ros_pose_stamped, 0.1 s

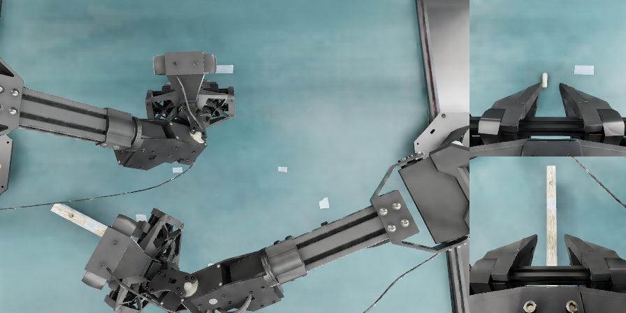R -141 159 79, 31 63 -71, 89 -45 -1, 37. L 153 48 39, 76 1 -65, 4 -100 3, 24. Camera -147 12 769, 21 -5 -98, -1 -100 5
right_pose: {position: {x: -0.1411, y: 0.1588, z: 0.0792}, orientation: {x: -0.787, y: -0.483, z: -0.324, w: 0.204}}
right_gripper: {position: 0.0371}
left_pose: {position: {x: 0.1531, y: 0.0485, z: 0.0390}, orientation: {x: 0.909, y: 0.023, z: 0.415, w: 0.004}}
left_gripper: {position: 0.0242}

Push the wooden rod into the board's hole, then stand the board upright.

right_pose: {position: {x: -0.1397, y: 0.1607, z: 0.0597}, orientation: {x: -0.788, y: -0.484, z: -0.324, w: 0.199}}
right_gripper: {position: 0.0354}
left_pose: {position: {x: 0.1576, y: 0.0563, z: 0.0241}, orientation: {x: 0.909, y: 0.015, z: 0.417, w: -0.006}}
left_gripper: {position: 0.0237}
